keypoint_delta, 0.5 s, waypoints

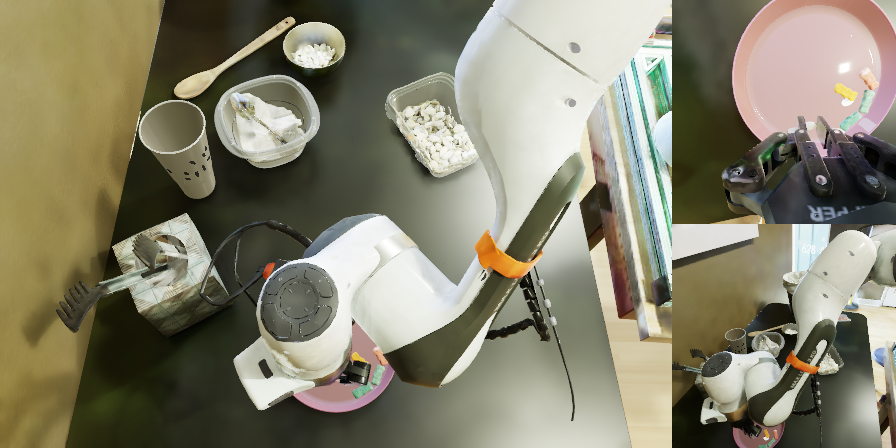R -21 781 152, 4 100 2, 97 -3 -25, 20. Camera 817, 0 89 45, 100 0 0

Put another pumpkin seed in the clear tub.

R588437699518499501473502496
